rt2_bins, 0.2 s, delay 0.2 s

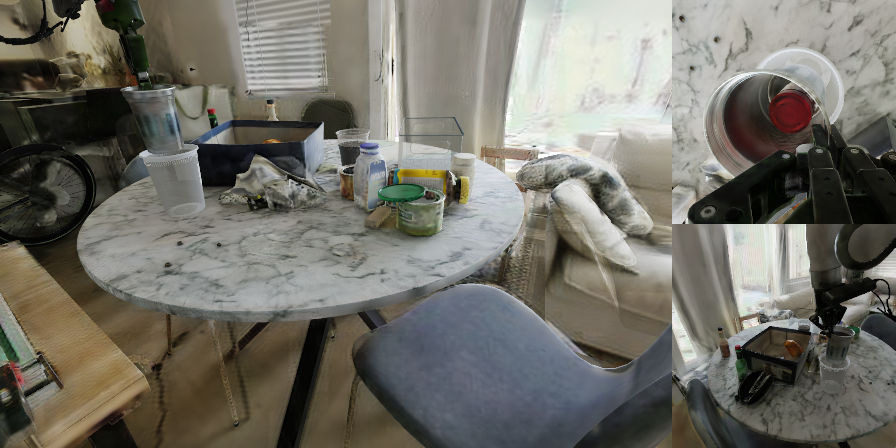R 422 90 261, -5 -20 -98, 27 94 -21, 7. Camera 84 -662 289, 70 57 -44, 61 -79 -5

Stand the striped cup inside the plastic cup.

0 128 128 111 128 128 128 235
